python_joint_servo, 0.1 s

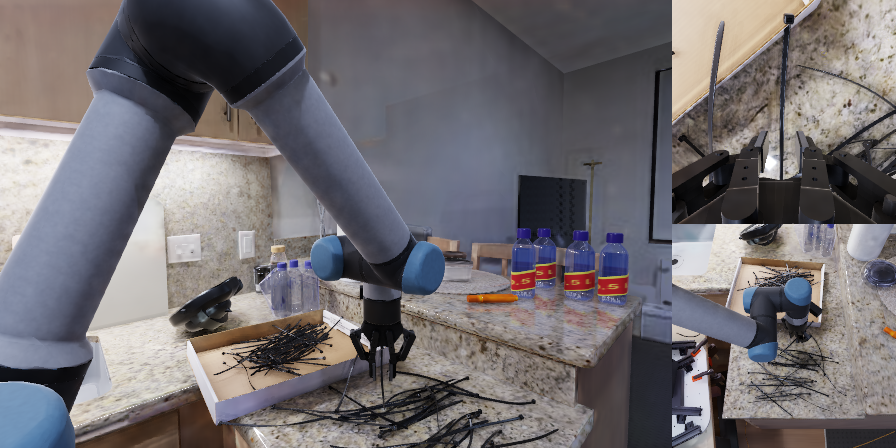R joints -182 -65 111 -136 -90 -44, 555 114 41, 0 0 -100, 67 -74 0, 26. Camera 43 -302 384, 68 73 -7, 73 -68 -2
arm.servo_j([-3.179, -1.142, 1.940, -2.370, -1.571, -0.769])
arm.gripper.move(0.026)

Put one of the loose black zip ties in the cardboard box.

arm.servo_j([-3.180, -1.135, 1.944, -2.380, -1.571, -0.770])
